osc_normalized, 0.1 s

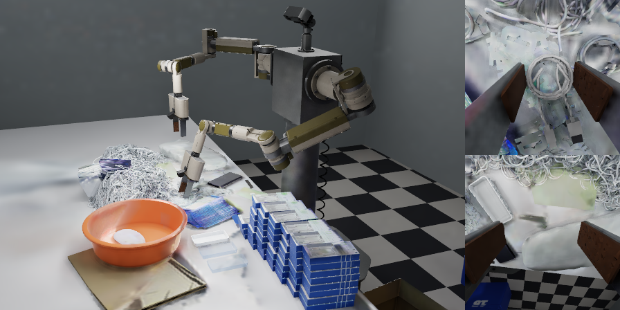R 440 -368 214, 0 1 -100, 14 -99 -1, 78. L 498 -91 29, 32 2 -95, 7 -100 0, 50. Camera 948 1738 883, -32 -88 -34, -94 34 0

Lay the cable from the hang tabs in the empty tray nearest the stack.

[0.000, 0.000, 0.000, 0.000, 0.000, 0.000, -0.85, -0.002, 0.003, 0.063, 0.000, 0.000, 0.000, -0.09]
